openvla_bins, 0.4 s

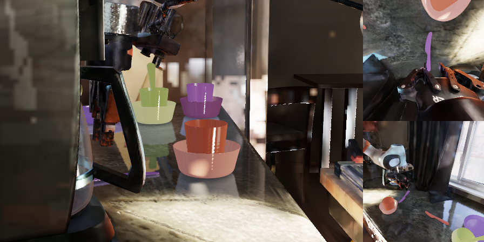R -130 27 895, -8 99 14, 38 16 -91, 46. Camera 271, 0 -98 -19

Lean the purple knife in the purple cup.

120 133 126 128 125 130 131
